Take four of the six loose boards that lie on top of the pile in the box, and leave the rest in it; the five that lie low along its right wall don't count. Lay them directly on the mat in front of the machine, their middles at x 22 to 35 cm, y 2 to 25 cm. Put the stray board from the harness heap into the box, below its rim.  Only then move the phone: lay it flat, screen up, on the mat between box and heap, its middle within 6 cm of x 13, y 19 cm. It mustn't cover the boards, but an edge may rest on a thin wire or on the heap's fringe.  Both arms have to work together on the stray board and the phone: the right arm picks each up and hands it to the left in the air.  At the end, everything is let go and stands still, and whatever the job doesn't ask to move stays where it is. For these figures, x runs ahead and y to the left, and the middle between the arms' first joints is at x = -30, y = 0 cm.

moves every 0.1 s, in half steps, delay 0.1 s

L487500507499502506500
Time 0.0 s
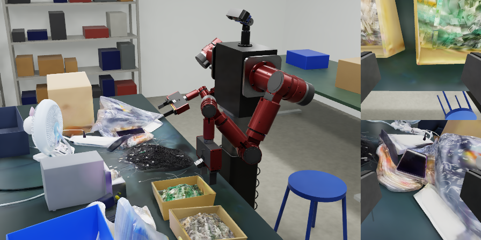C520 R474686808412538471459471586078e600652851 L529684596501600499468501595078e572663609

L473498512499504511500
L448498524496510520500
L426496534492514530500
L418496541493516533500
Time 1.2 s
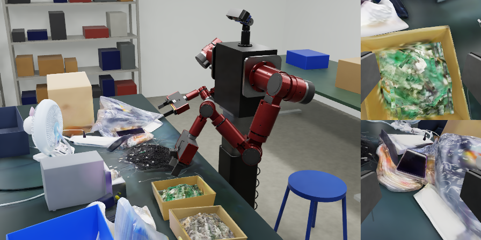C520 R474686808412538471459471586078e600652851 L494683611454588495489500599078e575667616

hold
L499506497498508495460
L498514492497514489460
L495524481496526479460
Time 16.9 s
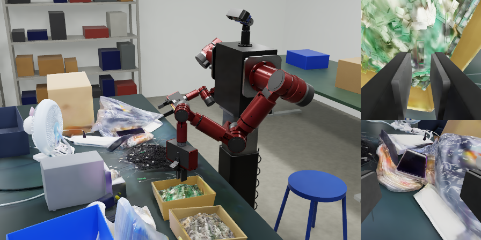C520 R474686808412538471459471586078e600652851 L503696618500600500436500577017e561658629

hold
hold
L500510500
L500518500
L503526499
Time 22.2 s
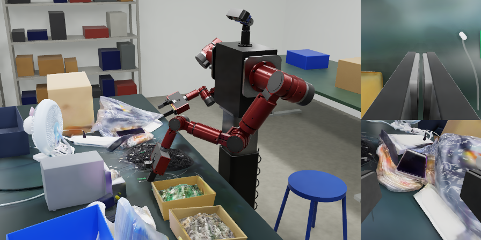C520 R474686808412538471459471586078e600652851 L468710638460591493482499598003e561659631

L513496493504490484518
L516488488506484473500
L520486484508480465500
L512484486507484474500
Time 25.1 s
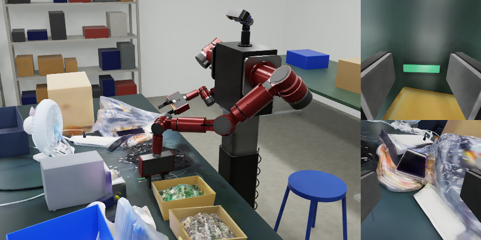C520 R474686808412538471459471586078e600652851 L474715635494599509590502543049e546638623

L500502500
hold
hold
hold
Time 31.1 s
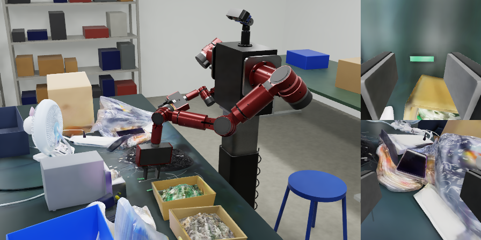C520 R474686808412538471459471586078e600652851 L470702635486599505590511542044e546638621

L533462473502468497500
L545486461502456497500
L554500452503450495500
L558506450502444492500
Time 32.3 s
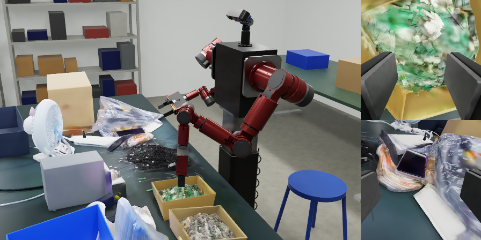C520 R474686808412538471459471586078e600652851 L505695605497600500498500600044e564658613

L544520463500466496500
L530520475501484498500
L514512487501494498500
L504504497
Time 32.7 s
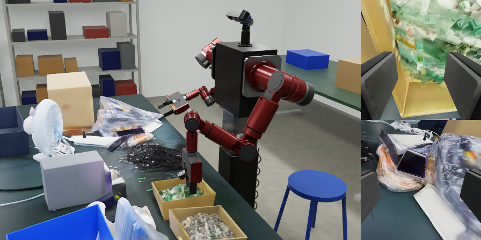C520 R474686808412538471459471586078e600652851 L513699598500600500477500597044e569662613

hold
hold
hold
L500510500499498502473
L500518500499498502473
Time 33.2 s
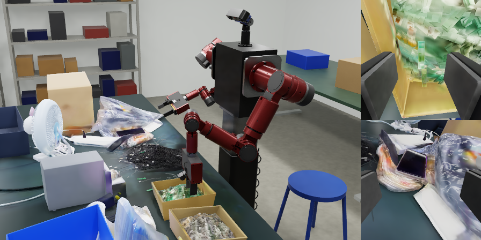C520 R474686808412538471459471586078e600652851 L513699598500600500477500597037e569662613

L502528501500500500488
L500532500
L503526499
L503518499
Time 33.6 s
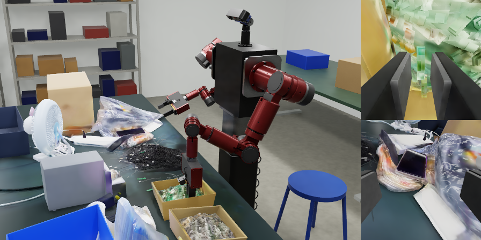C520 R474686808412538471459471586078e600652851 L513705598499600500476500597018e571664613

L500514500
L502512501
L502506501
hold
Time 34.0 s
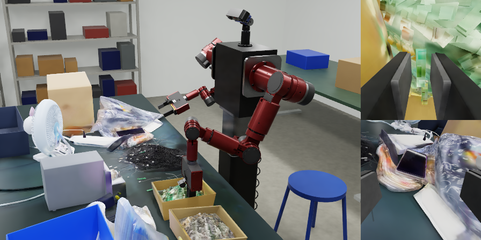C520 R474686808412538471459471586078e600652851 L513708598500600500476500597018e573664613

hold
hold
L500500500500500500490
L500500500500500500490
hold
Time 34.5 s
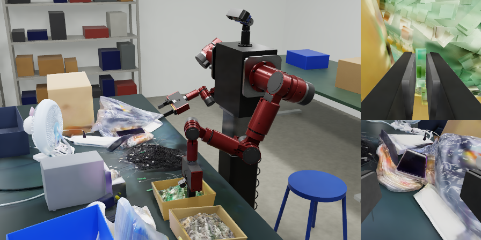C520 R474686808412538471459471586078e600652851 L513708598500600500476500597009e573664613

hold
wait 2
L500496500
L500492500
L498486499
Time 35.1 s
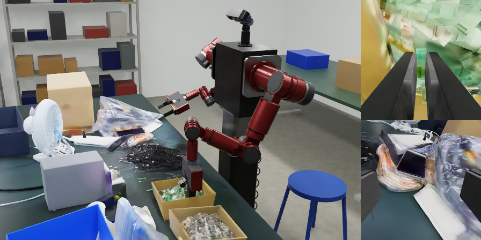C520 R474686808412538471459471586078e600652851 L513707598500600500476500597008e572664613

L500482500
L500490500
hold
hold
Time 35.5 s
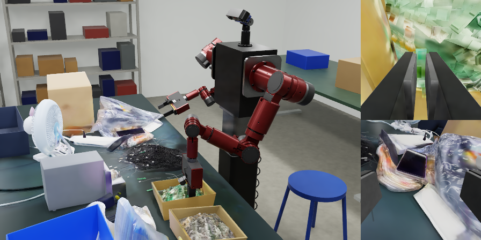C520 R474686808412538471459471586078e600652851 L513705598500600500476500597008e571664613

hold
L497492501
L496484503
L487476511499500506500
L481472517499502511500
L475480525498502512500
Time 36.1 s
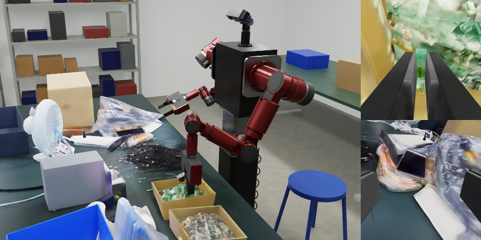C520 R474686808412538471459471586078e600652851 L511701599497600499477500597008e570663614

L466488532497500514500
L464496535498502515500
L466500536497502517500
L466500536497502514500
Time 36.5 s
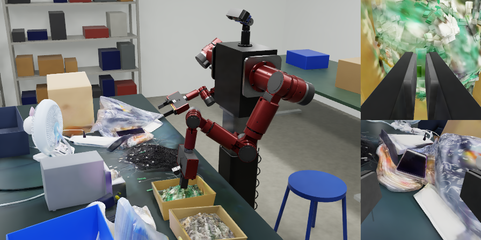C520 R474686808412538471459471586078e600652851 L504698606485599497477500597008e570664618

L466502536497502514500
L466500536498502515500
L468502537498502515500
L468502533497500514500
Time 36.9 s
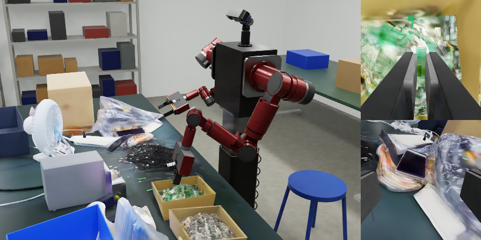C520 R474686808412538471459471586078e600652851 L496698613473596495479499598008e571666622

L471502532498502512500
L477500524499502511500
L486502517499500506500
L492502510
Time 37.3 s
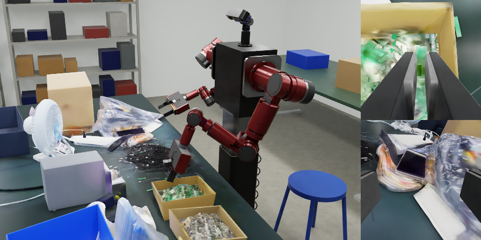C520 R474686808412538471459471586078e600652851 L490698619464593493479499598008e572668625

hold
hold
hold
L495500509500500504500
L490500515499500506500
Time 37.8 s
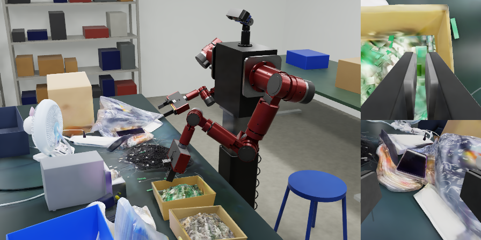C520 R474686808412538471459471586078e600652851 L489698620463593493479499598008e572668626

L482500524498502508500
L474500534498502512500
L471502539497502514500
L469502543496502516500
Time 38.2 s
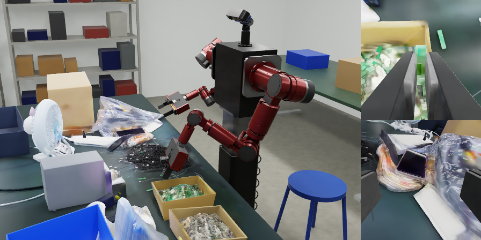C520 R474686808412538471459471586078e600652851 L484698626455589492480499598008e574669629

L469502544497502517500
L469502544497502517500
L469502543496502516500
L471502543497502514500
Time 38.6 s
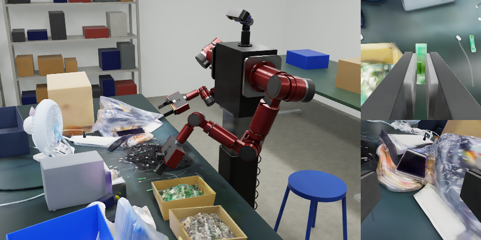C520 R474686808412538471459471586078e600652851 L476698635443582490481500598008e576671633

L469504543498502515500
L469506543497502517500
L475518537497500514500
L477528533498502512500
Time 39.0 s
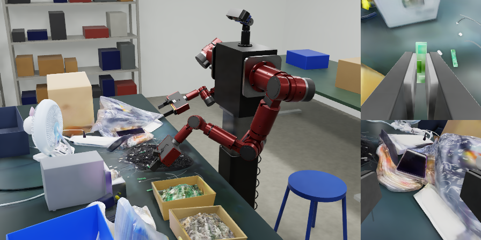C520 R474686808412538471459471586078e600652851 L469698644433573489482499598008e577672637

L483540523497502510500
L491550511498500508500
L497548505
L502546501
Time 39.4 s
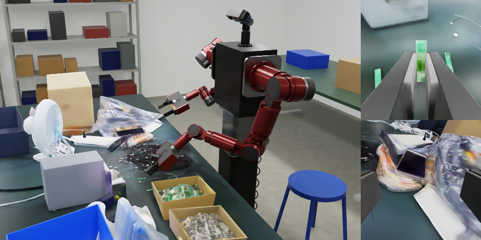C520 R474686808412538471459471586078e600652851 L465707648427568488483499599008e580673638

L501534498
L501524498499500502500
L501516498
L503516499
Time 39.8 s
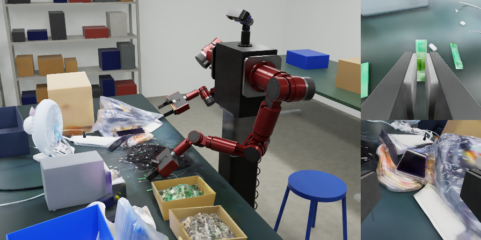C520 R474686808412538471459471586078e600652851 L465713648427567488483500599008e582674638

L500508500
hold
hold
hold
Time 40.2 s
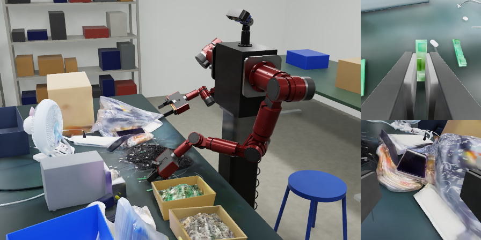C520 R474686808412538471459471586078e600652851 L465714648427567488483500599008e582674638

L500500500500500500510
L500500500500500500510
hold
hold
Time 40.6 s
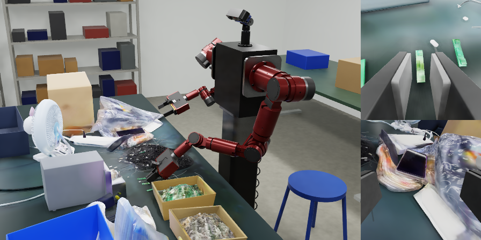C520 R474686808412538471459471586078e600652851 L465714648427567488483500599017e582674638

hold
hold
L500482500
L500464500
L502432497501500498500
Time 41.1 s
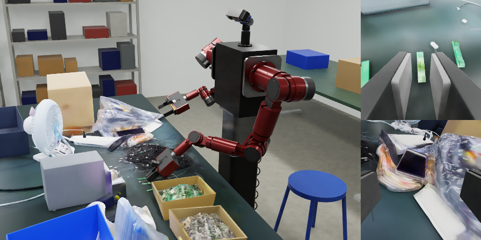C520 R474686808412538471459471586078e600652851 L466712648427567488483500599017e581674638

L505408491500500496500
L511424467505498482500
L521448445508496470500
L530468418510496457500
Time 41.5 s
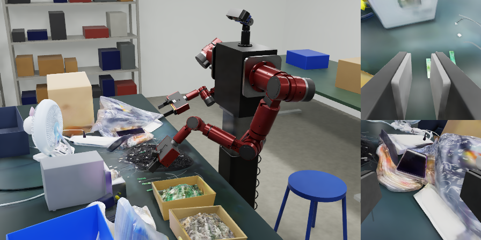C520 R474686808412538471459471586078e600652851 L469698642436576488482500598017e575670636

L539488398513494448500
L538488391511492447500
L540490392511492444500
L533496404510494453500
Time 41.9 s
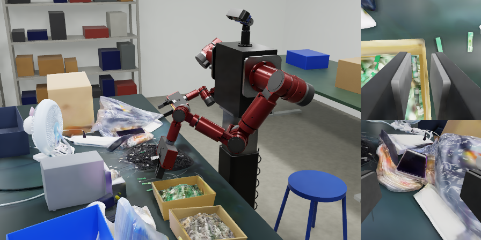C520 R474686808412538471459471586078e600652851 L479697622474596495477499597017e560657627

L526504416508494461500
L518520443505496475500
L507526467501498489500
L506518485
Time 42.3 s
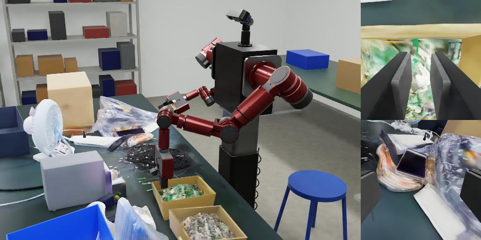C520 R474686808412538471459471586078e600652851 L485700607499600500474500597017e551644618

L500502496
hold
hold
hold
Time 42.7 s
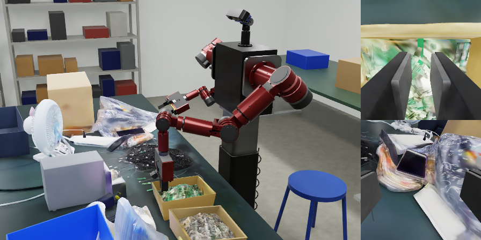C520 R474686808412538471459471586078e600652851 L485702606500600500474500596017e550643617

hold
L500510500
L498520499
L499526497
L499528497500502500500
L501522498
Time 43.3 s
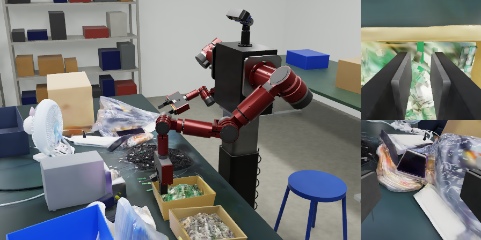C520 R474686808412538471459471586078e600652851 L484706606500600500474500597017e550643617

L503516499
L502514501
L502512501
L500500500
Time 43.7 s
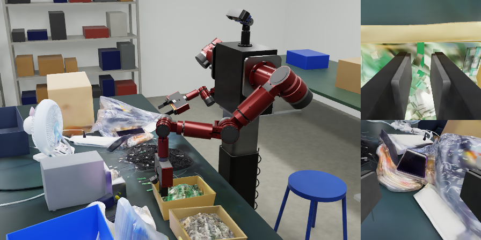C520 R474686808412538471459471586078e600652851 L485708606500600500475500597017e551644617

hold
L500492500
L500492500
hold
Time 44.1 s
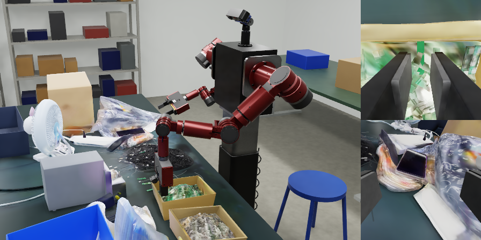C520 R474686808412538471459471586078e600652851 L485707606500600500475500597017e551644617

hold
hold
L499498502498500508500
L500494504495500518500
L502498508491500532500
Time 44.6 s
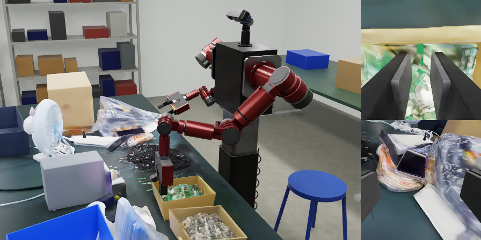C520 R474686808412538471459471586078e600652851 L484706606495600498475500597017e554648618

L500500512489500544500
L503504515489500549500
L503504515488500551500
L505508512488500546500
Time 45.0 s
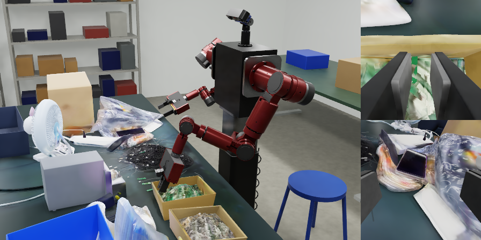C520 R474686808412538471459471586078e600652851 L482703608460591489475500597017e572666622

L505510512489500544500
L507514508492500535500
L511522504494500524500
L506520501496500511500
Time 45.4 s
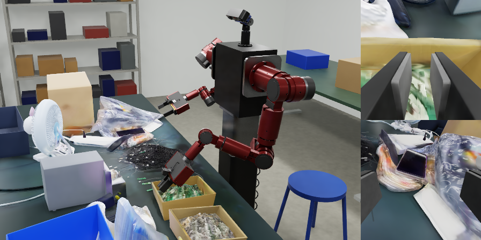C520 R474686808412538471459471586078e600652851 L482704609433573483475500597017e591677626

L506524501
L501514498
L501510498
L500506500
